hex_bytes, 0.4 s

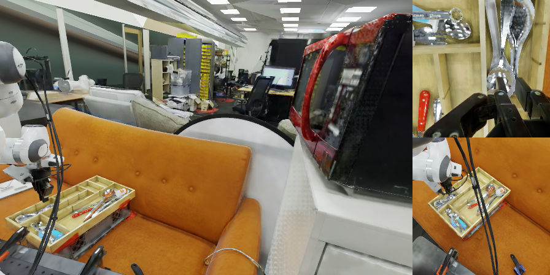R -709 634 775, -5 100 -7, -89 -1 45, 17. Camera 838, 2 35 94, 100 -6 0

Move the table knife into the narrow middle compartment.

5C76237F48027D38AFCBB
